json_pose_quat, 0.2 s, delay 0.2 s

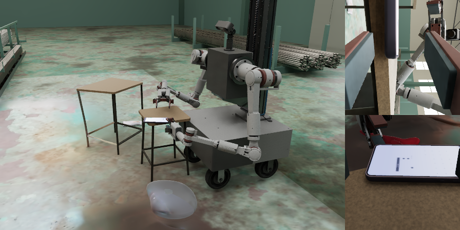R 396 -134 500, 34 89 -30, 93 -36 0, 77. L 412 13 447, 1 -100 0, 0 0 100, 40. Camera 983 1679 1142, -32 -88 -34, -94 34 0
{"right": {"position": [0.396, -0.134, 0.500], "rotation": [0.335, -0.664, -0.457, -0.488], "gripper": 0.077}, "left": {"position": [0.412, 0.013, 0.447], "rotation": [0.707, 0.707, 0.003, 0.001], "gripper": 0.040}}

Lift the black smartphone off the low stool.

{"right": {"gripper": 0.078}, "left": {"position": [0.413, 0.004, 0.441], "gripper": 0.031}}
